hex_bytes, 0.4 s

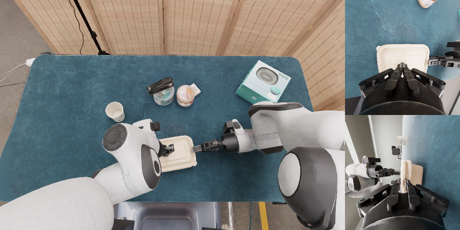R 106 774 159, -98 11 -16, 11 99 2, 16. L -21 760 139, 34 94 5, 93 -34 15, 1. Camera 853, 1 93 37, 100 -1 0

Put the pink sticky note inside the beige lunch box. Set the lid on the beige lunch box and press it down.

80880774C7F6803800BDB80A8117F37F9806800FFF
